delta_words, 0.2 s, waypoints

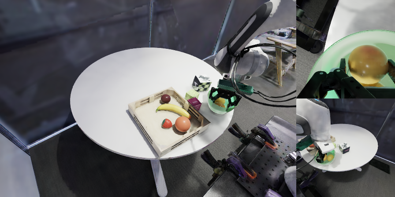R 387 580 523, -9 97 -23, -91 2 41, 68. Camera 613, 1 70 71, 100 -2 0

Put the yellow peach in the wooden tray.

R down 1 away 1 tipaway 1 tipleft 1 close 1
